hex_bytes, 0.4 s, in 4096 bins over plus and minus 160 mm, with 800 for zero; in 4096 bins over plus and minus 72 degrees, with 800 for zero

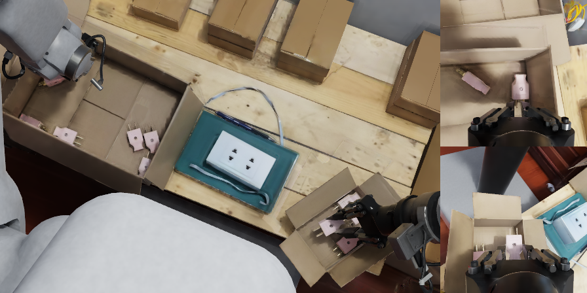R 211 1178 86, -53 85 1, -50 -32 81, 27. L -267 1233 422, -1 97 26, 51 -22 83, 10. Camera 1256, 0 98 19, 100 0 0

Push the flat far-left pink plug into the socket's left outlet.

800800800800800800FFF80180680F800800800FFF
